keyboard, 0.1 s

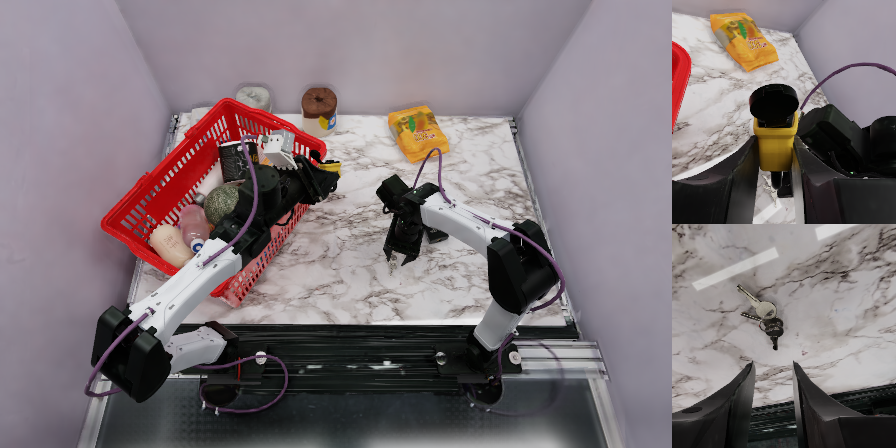R 180 916 395, 4 100 7, 94 -2 -33, 32. L -2 670 479, 60 11 80, 68 -59 -43, 25. Camera 973, 2 88 47, 100 -2 0

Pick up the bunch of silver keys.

R> z2 L> x25
